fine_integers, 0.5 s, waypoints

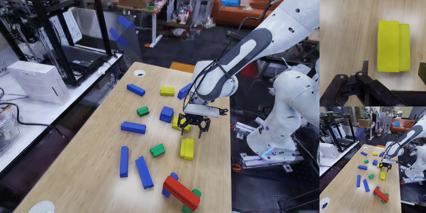R 375 72 65, 2 46 -89, 100 -2 1, 76. Camera 478 506 686, 8 -69 -72, -99 -16 5
37493,7193,6513,-19803,-19431,-4904,7629

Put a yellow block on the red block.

37931,7678,2920,-20001,-19645,-4389,7652
